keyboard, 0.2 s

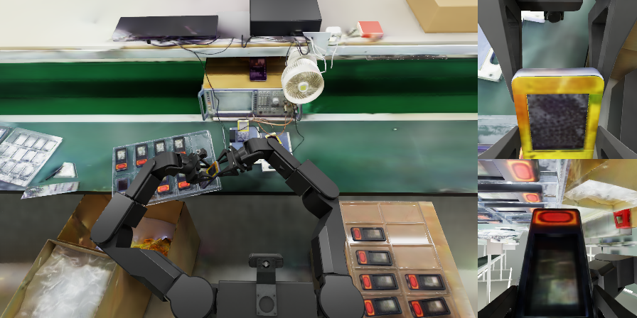R -104 962 609, -85 48 -22, 26 1 -97, 53. L -143 968 599, 74 65 16, 23 -2 -97, 53. Camera 1860, -2 83 56, 100 3 0

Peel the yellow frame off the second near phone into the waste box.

R> x11 L> a8 r7 s2 x3
